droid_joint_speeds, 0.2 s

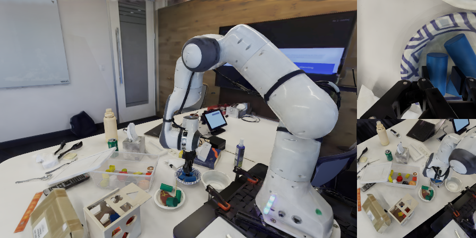R joints 15 51 -10 -126 64 178 -83, 469 -74 37, 5 -11 -99, -43 89 -12, 36. Camera -98 560 650, 68 -65 -33, -68 -73 3

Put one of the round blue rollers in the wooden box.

[0.01, -0.01, 0.00, 0.00, 0.03, 0.00, -0.02, 0.58]
